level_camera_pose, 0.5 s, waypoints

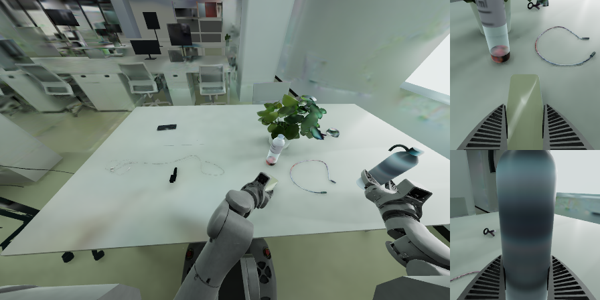R 660 477 303, 56 26 78, 81 0 -58, 69. L 194 566 298, 52 67 53, 72 0 -69, 58. Base. Camera 629, 0 71 70, 100 0 0
R665619326556526578581500442069 L548642325552567553572500431058 B500500500

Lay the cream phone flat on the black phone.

R665619326556526578581500442028 L548639326551567554572500431017
